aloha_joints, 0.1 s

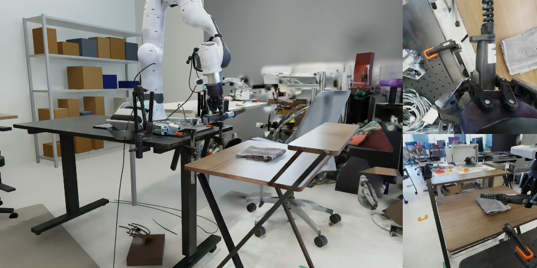R joints 34 8 -28 -156 46 162 71, 401 29 152, 7 19 -98, 95 -32 0, 50. Camera 1121 -1170 320, -56 81 -17, 82 57 0
[0.590, 0.133, -0.487, -2.714, 0.801, 2.834, 1.246, 0.56]

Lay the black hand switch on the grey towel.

[0.591, 0.264, -0.506, -2.548, 0.778, 2.771, 1.393, 0.10]
